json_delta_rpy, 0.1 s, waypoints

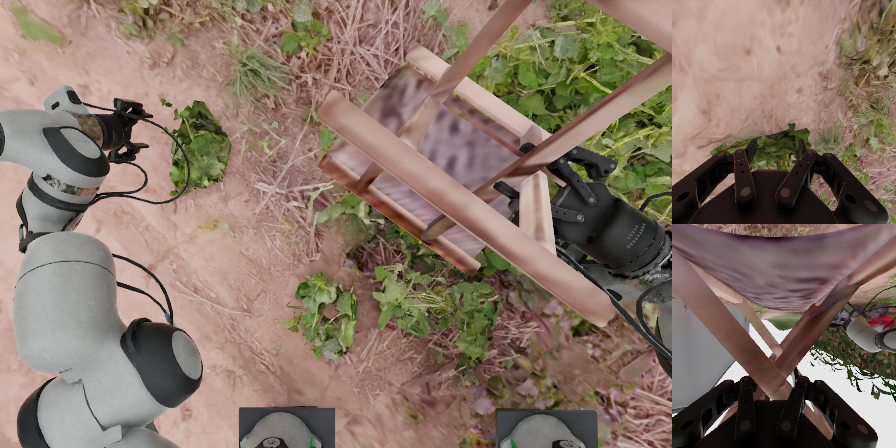R 567 -66 578, 57 82 0, -82 57 -1, 53. L 739 624 150, 29 -20 -94, 89 -32 34, 70. Camera 487 145 1055, 3 3 -100, -1 -100 -3

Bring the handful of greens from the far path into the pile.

{"right": {"rotation": {"roll": 0.1, "pitch": 0.4, "yaw": 0.0}, "grip": 0.15}, "left": {"position": {"x": 9.9, "y": -10.1, "z": -70.0}, "rotation": {"roll": 0.4, "pitch": -0.3, "yaw": -0.1}}}
